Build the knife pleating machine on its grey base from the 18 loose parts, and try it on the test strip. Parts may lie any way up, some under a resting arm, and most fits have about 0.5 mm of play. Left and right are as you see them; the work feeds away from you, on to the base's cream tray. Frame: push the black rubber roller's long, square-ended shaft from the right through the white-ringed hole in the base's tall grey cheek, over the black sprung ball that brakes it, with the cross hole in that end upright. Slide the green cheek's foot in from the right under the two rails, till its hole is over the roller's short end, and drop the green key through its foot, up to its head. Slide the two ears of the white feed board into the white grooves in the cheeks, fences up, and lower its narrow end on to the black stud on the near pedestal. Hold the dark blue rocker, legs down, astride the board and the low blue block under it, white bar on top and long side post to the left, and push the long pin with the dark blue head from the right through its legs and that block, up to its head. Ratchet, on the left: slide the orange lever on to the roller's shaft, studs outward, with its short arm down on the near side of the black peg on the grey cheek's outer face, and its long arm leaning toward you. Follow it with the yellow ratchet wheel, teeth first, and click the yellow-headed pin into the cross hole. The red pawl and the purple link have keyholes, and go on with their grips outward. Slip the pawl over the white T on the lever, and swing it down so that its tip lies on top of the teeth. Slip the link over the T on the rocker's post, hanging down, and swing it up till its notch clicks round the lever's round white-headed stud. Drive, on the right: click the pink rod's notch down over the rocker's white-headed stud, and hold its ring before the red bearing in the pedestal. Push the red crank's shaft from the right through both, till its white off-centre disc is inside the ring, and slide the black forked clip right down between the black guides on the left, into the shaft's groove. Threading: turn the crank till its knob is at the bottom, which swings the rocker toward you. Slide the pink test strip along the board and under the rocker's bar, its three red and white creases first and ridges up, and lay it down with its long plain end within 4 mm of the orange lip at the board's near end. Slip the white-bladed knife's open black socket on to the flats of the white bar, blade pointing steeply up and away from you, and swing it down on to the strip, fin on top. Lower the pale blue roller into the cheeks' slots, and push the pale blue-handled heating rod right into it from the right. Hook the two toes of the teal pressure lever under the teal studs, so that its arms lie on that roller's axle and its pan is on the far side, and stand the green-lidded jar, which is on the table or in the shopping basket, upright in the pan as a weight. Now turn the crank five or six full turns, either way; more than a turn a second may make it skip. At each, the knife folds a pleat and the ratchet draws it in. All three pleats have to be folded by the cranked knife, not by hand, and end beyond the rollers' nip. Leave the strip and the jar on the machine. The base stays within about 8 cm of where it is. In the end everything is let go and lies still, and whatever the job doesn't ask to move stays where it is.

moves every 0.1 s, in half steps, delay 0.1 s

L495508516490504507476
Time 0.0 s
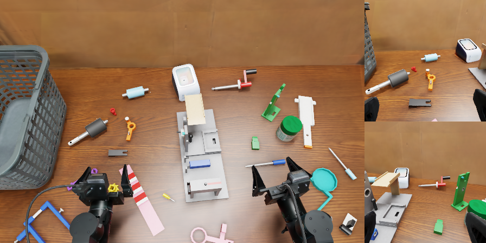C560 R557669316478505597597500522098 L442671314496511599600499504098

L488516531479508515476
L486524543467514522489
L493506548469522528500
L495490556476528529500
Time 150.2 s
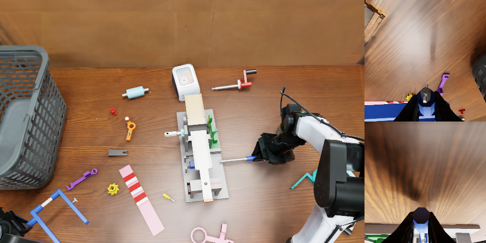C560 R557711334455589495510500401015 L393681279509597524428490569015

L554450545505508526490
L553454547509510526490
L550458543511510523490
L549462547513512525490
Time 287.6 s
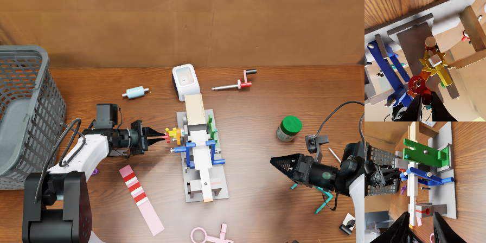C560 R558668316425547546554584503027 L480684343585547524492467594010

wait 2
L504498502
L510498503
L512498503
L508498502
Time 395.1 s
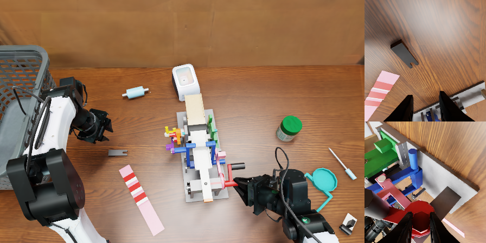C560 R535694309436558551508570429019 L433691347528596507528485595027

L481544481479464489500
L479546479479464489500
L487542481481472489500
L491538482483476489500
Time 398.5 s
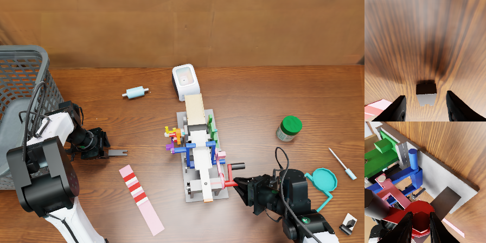C560 R535694309437558551508570429019 L428711342534594503494499600041

L518518501
L518518501
L516512501
L514506501
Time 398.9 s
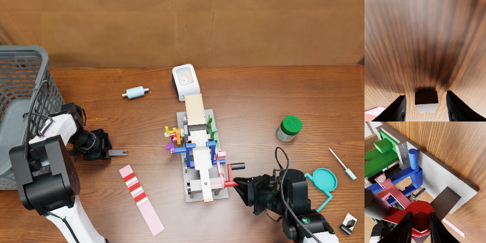C560 R535694309437558551508570429019 L429714342534594503494499600041

L510502501
L510500501
L510500501
L508500502
L504500502
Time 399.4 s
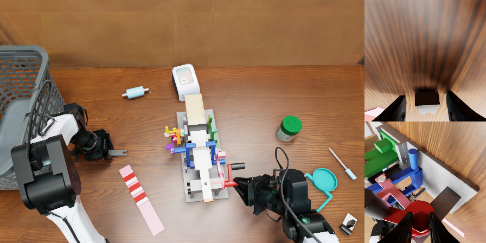C560 R535694309437558551508570429019 L431714342534594502495500600041

hold
hold
hold
L500500500500500500475
L500500500500500500475
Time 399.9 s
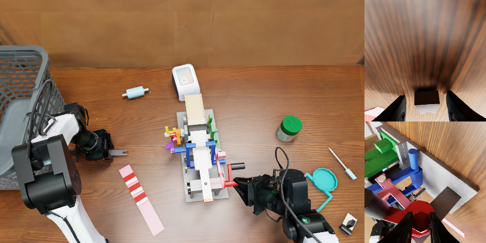C560 R535694309437558551508570429019 L431714342534594502495500600029

L500500502500500500488
L500500500500500500495
L500500500500500500495
L500500500500500500495
L500500500500500500505
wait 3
L500482500500500500490
L500464500
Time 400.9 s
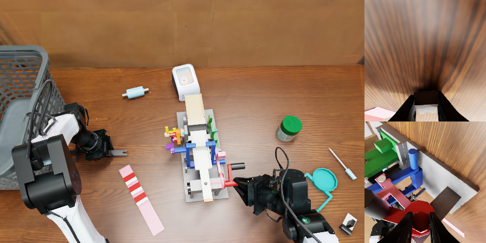C560 R535694309437558551508570429019 L431714342534594502495500600021

L498446504
L495432514508500504490
L505430518524512505490
L517432511536524506490
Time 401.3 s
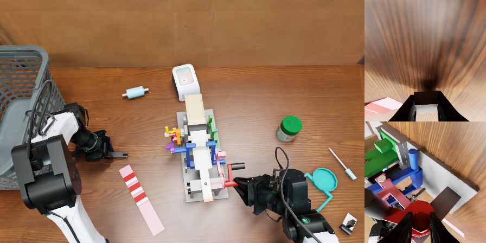C560 R535694309437558551508570429019 L432711340535594498496504600021

L528438499542536506490
L535448488540542504490
L539454484538546504490
L539454484540546504490
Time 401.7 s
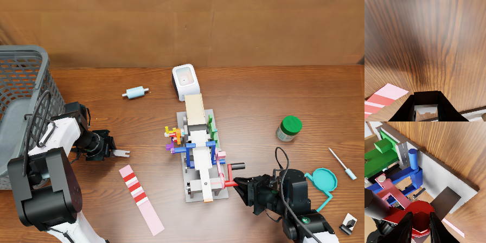C560 R535694309437558551508570429019 L437706338533594509513486598021

L539452484542548504490
L539452484542548504490
L539454484542548504490
L541454484542548504490
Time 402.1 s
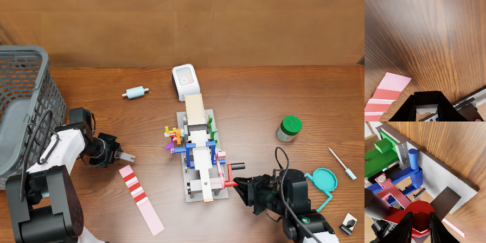C560 R535694309437558551508570429019 L443702335535592519533469589021

L541454484542548502490
L541456484542548502490
L541456484542548504490
L543456484542548504490
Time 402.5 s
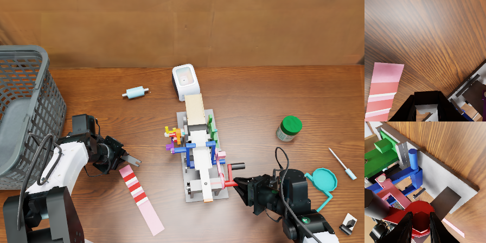C560 R535694309437558551508570429019 L449698332539588527551455573021

L543456484544548504490
L543456484544548504490
L531464488532536502490
L529466488530534502490
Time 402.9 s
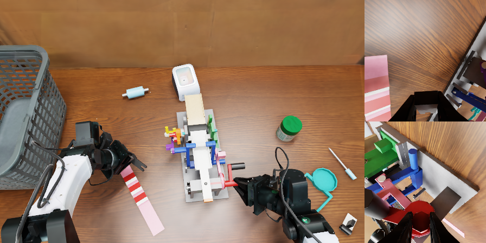C560 R535694309437558551508570429019 L455695329544584533565445553021

L528468491530532502490
L527466489530532502490
L520468493526524501490
L518472495524522501490
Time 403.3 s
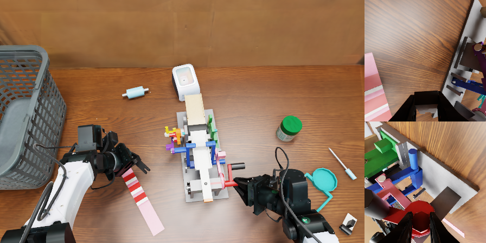C560 R535694309437558551508570429019 L458693327548581535571441539021

L518474493522520501490
L520472493524522501490
L520470493524522501490
L520470493524522501490
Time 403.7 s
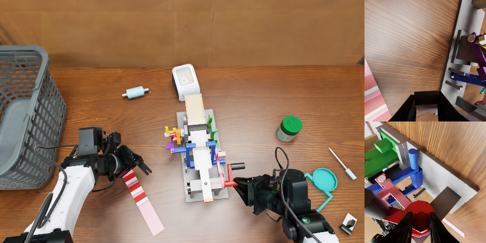C560 R535694309437558551508570429019 L460692326550579536574439530021

L516472495522518501490
L512476497518514501490
L508478500514510499490
L506480500512508499490
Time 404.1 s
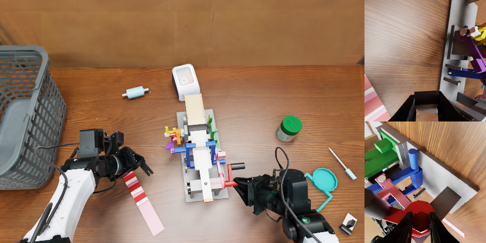C560 R535694309437558551508570429019 L462691326552577537575438524021

L504480500512508499490
L504480500512506499490
L504484500510506499490
L502492500
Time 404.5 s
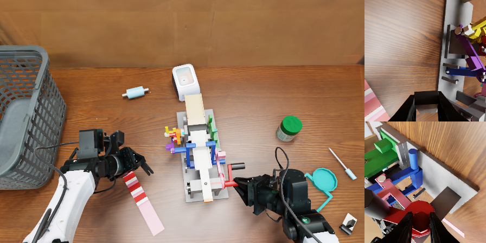C560 R535694309437558551508570429019 L462689326553575539576437519021

hold
hold
hold
L510492493510510501490
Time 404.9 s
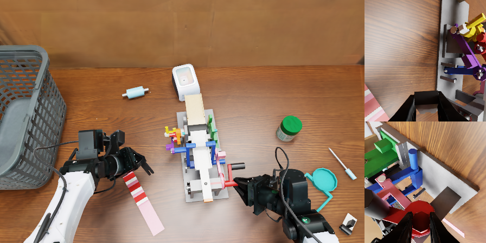C560 R535694309437558551508570429019 L463688326554575539576437517021

L523484487520522503490
L535478482528534502490
L543478480532540502490
L543480478532542504490
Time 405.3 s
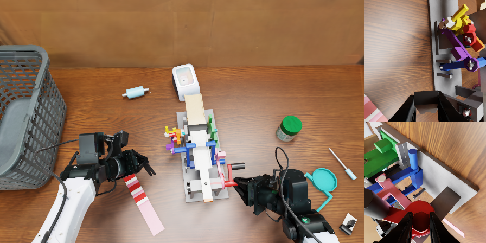C560 R535694309437558551508570429019 L466685324558570541577437499021

L545480476532542504490
L543478478534542504490
L543478476534542504490
L543478476534542504490
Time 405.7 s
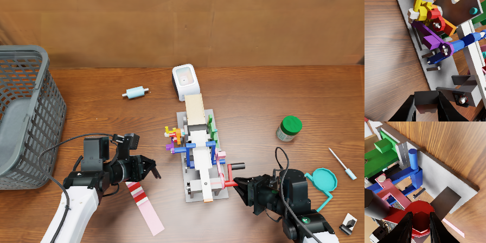C560 R535694309437558551508570429019 L473682320565564540576441472021

L545478476534544504490
L543480476534544504490
L543480476534542502490
L543478476534542502490
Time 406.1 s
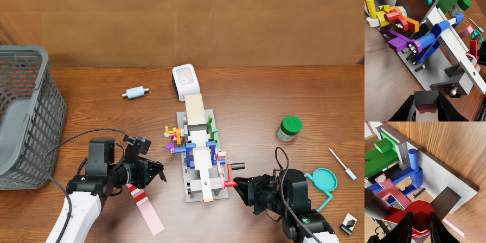C560 R535694309437558551508570429019 L479679317572559536568450446021

L543476476534542502490
L543476476534542504490
L543476476536542504490
L543474478536542504490
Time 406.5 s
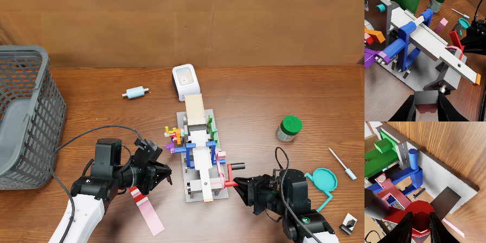C560 R535694309437558551508570429019 L486676313578555529554462425021

L543472480538542502490
L541468482538542502490
L541462484540542502490
L543458488540542502490
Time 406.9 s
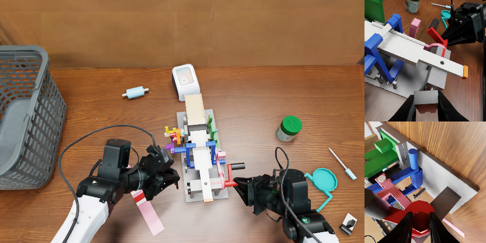C560 R535694309437558551508570429019 L492674308583552521537477410021

L543460488538542502490
L532468494528530500490
L528480497526526501490
L528486497522524501490
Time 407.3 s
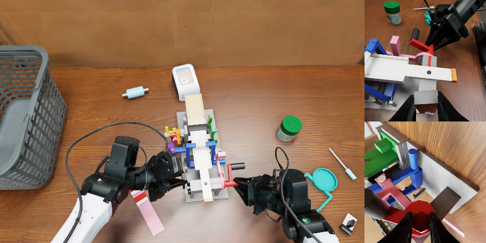C560 R535694309437558551508570429019 L497671305585550514520492402021

L528488499520524501490
L520492505516516499490
L515496509510510497490
L510502507506506498490
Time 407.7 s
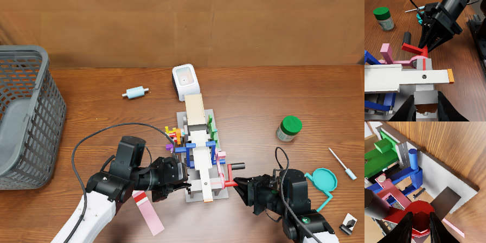C560 R535694309437558551508570429019 L500671305586549511511501401021

L510510503
L508516502
L506518498494502500490
L504518496492502502490
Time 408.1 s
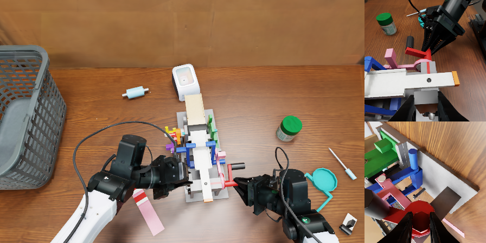C560 R535694309437558551508570429019 L500671306587548511510504401021

L504512496492502500490
L504510498492502500490
L504510498492502500490
L504510498494500500490
L504506498
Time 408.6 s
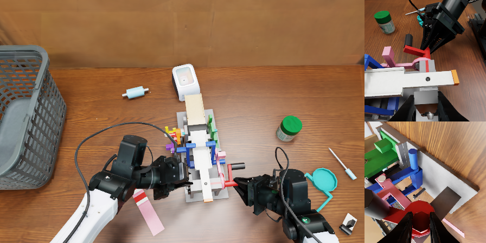C560 R535694309437558551508570429019 L500672306587549510510503401021

L502504498
hold
hold
hold
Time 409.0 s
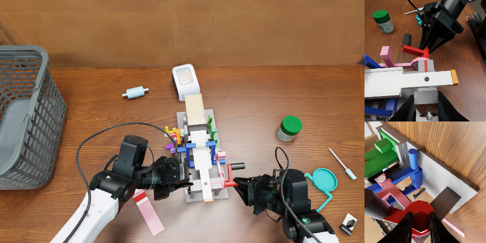C560 R535694309437558551508570429019 L501673305587549509510502400021

hold
hold
R496504494498498500490 L502506500498500500490
R493508490496496500490 L502512500
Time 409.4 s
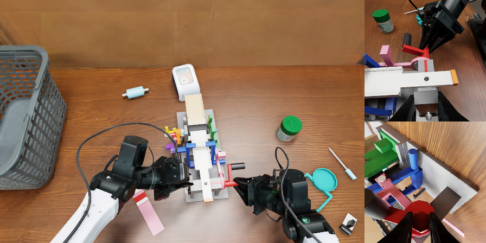C560 R535694309437558551508570429019 L501673305587549510510502401021

R491512486494494500490 L502516500498502502490
R491512484494494500490 L500510500
R491510486496494500490 L500510500
R493510486496494500490 L502512500500502500490
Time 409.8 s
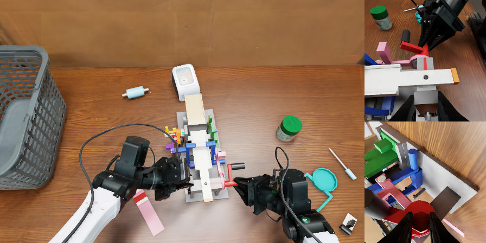C560 R535694309437558551508570429019 L501675305587549508510500400021

R493512486496494500490 L502516500
R491512486496494500490 L500510498
R491512486496494500490 L500504498
R493510486496494500490
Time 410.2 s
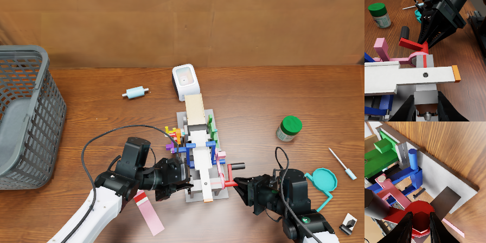C560 R535694309437558551508570429019 L501677305586550508510499400021

R495510488496496500490
R495510488
R495510488
R495510488
R497510490
R497510490
R497510490
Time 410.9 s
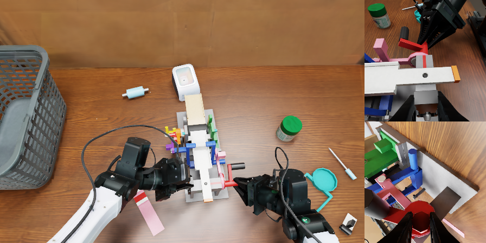C560 R535694309437559551508570429019 L501677305587549508509499400021

R497510490
R497510490
R497510490
R497510490
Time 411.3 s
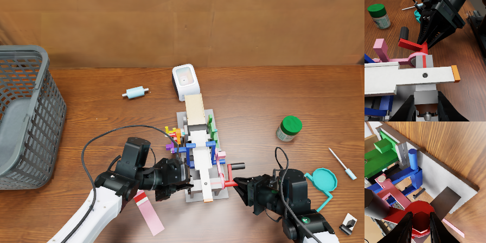C560 R535694309437559551508570429019 L501677305587549508509500400021

R497510490
R497510490
R498508492
R498508492
R498508492
R498508492
R498508492
R498508492
R498508492 L500506502
R498508492 L498510502
R498508492 L498512502
R498508492 L498514502
R498508492 L498516502
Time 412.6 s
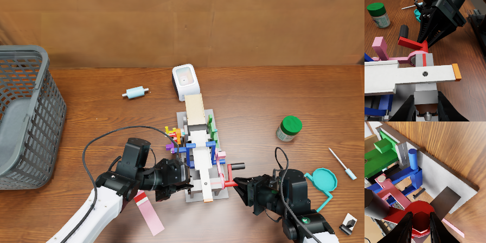C560 R535694309437559551508570429019 L501679305587549508509500400021

R498508492 L498514502
R498508492 L498508502
R498508492
R498508492
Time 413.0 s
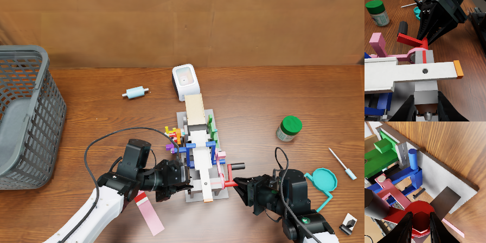C560 R535694309437559551508570429019 L501680305587550507509500400021

R498508492
R498508492
R498508492
R498508492
R498508492
R498508492 L498510498498500502490
R498508492 L496522496496498504490
R498508492 L496520498
R498508492 L494522496496496504490
R498508492 L492524496494494504490
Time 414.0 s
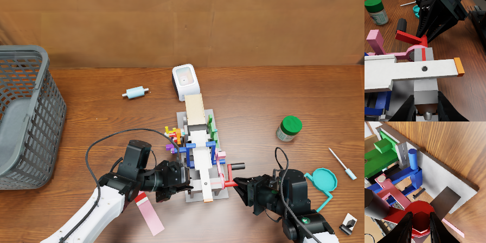C560 R535694309437559551508570429019 L501682305587550507508500400021

R498508492 L492528496492494506490
R498508492 L492526496492494508490
R498508492 L490532497491492511490
R498508492 L488538497491492511490
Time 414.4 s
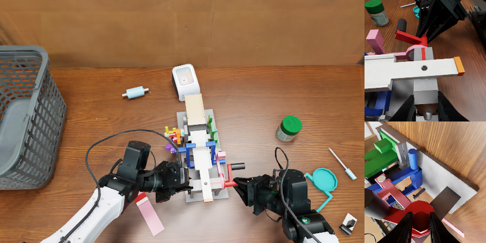C560 R535694309437559551508570429019 L501682305587548507508500400021

R498508492 L488544495491490511490
R498508492 L486548495489490513490
R498508492 L486548497489490517490
R498508492 L488546495489490517490
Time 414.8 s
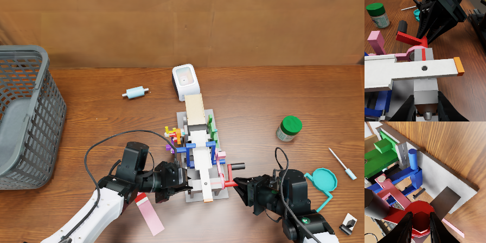C560 R535694309437559551508570429019 L501682305588546508508500400021

R498508492 L488546495489490517490
R498508492 L488546495489490517490
R498508492 L488546495489490517490
R498508492 L488546495489492517490
R498508492 L488546495489492517490
R498508492 L488546495489490517490
R498508492 L492530498493494512519
R498508492 L494514500496496506519
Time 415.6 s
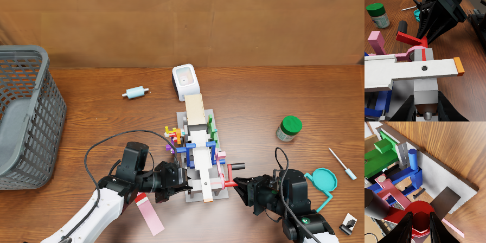C560 R535694309437559551508570429019 L501683305588547508509500400027

R498508492 L498500502500498502512
R498508492 L502482506506500498500
R498508492 L502482504506500498500
R498508492 L502484506506500498500
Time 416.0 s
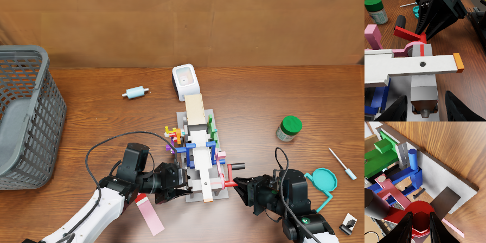C560 R535694309437559551508570429019 L501684304588547507508498400039

R498508492 L500486506506500500500
R498508492 L500488506
R498508492 L500488506
R498508494 L500488506
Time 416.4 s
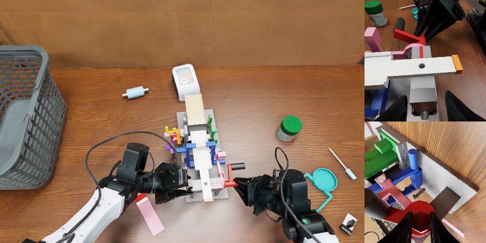C560 R535694309437559551508570429019 L501684304589546506508499400039

R498508492 L500488508
R498508492 L500488508
R498508492 L501490510
R498508492 L500492508
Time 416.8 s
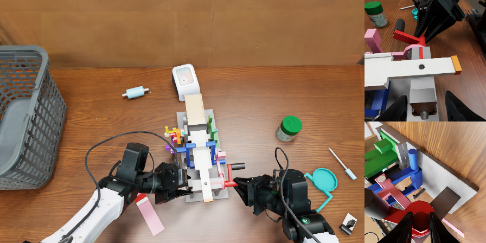C560 R535694309437559551508570429019 L501683305589546507508500400039

R498508492 L498498506
R498508492 L498500504
R498508492
R498508492 L484492501
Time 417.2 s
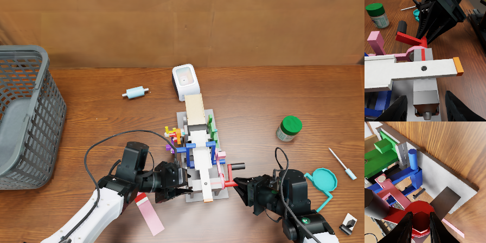C560 R535694309437559551508570429019 L501682305588546507508501400039

R498508492 L468484500
R498508492 L454476500
R498508492 L450470501508502494500
R498508492 L452472497510504491500
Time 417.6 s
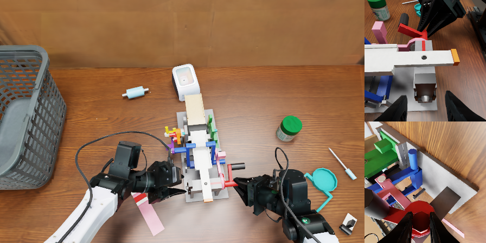C560 R535694309437559551508570429019 L493681304586550508511496401039

R498508492 L458474496512508491500
R498508492 L466476498514508491500
R498508492 L482480501514508491500
R498508492 L486488499510508493500
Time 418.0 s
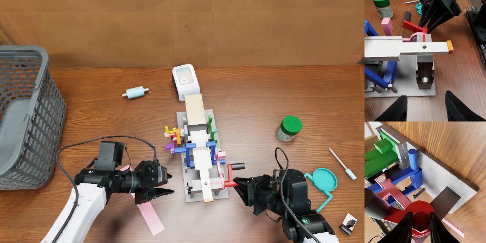C560 R535694309437559551508570429019 L486678304587549509511498401039

R498508492 L486490497506506494500
R498508492 L484492501504504494500
R498508492 L486494501504504492500
R498508492 L486494501502502492500
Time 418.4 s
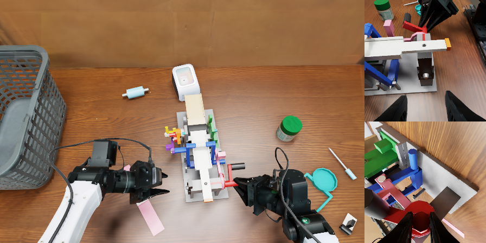C560 R535694309437559551508570429019 L483677304587549508509501400039

R498508492 L486494501502502492500
R498508492 L488492501502502494500
R498508492 L492496502502502494500
R498508492 L498496502502502492500
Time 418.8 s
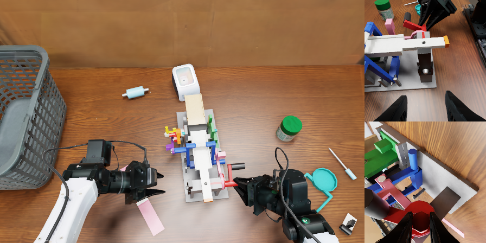C560 R535694309437559551508570429019 L481676303587549509509502400039

R498508492 L500498502498502492500
R498508492 L502498500496500492500
R498508492 L502498502496500492500
R498508492 L502498502496500492500
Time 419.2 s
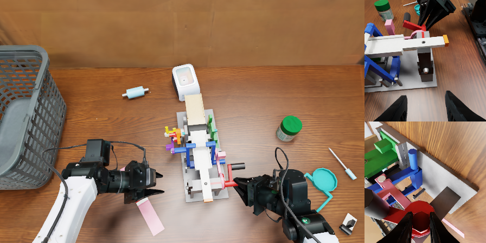C560 R535694309437559551508570429019 L481676303587548508508503400039

R498508492 L502500502496500494500
R498508492
R498508492
R498508492
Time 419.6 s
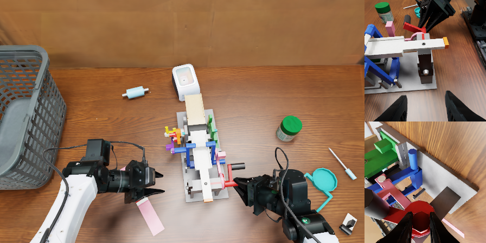C560 R535694309437559551508570429019 L481676304588546507508501400039

R498508492
R498508492
R498504494498498500522
R500502496498498500522
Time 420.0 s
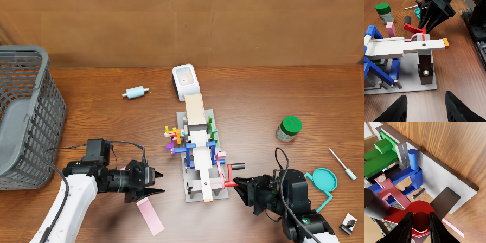C560 R535694308436559550509570429025 L481676304588546507508501400039

R502500502500502500515
R503488512
R503488512
R503488512
